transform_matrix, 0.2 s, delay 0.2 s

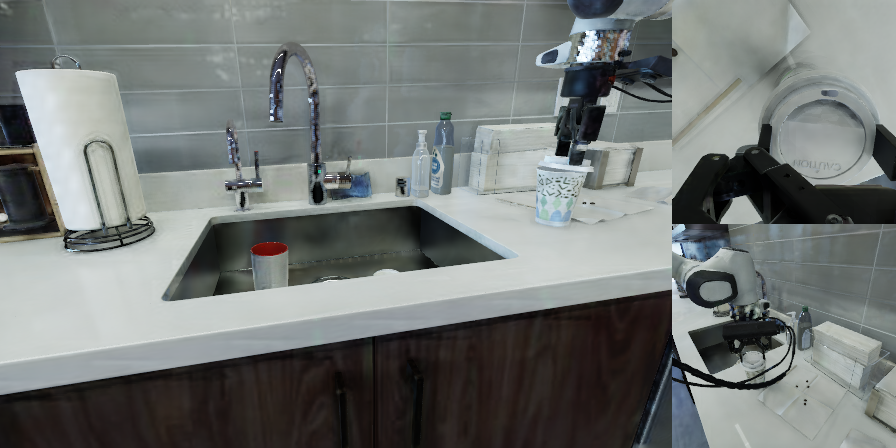R 487 -165 131, 4 4 -100, -71 70 0, 73. Camera 123 531 231, 85 -43 -32, -46 -89 -4
matrix: -0.699 -0.714 0.043 0.487 -0.713 0.700 0.040 -0.165 -0.058 -0.003 -0.998 0.131; gripper: 0.073

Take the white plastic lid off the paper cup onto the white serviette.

matrix: -0.716 -0.696 0.055 0.441 -0.696 0.718 0.030 -0.233 -0.060 -0.017 -0.998 0.150; gripper: 0.060
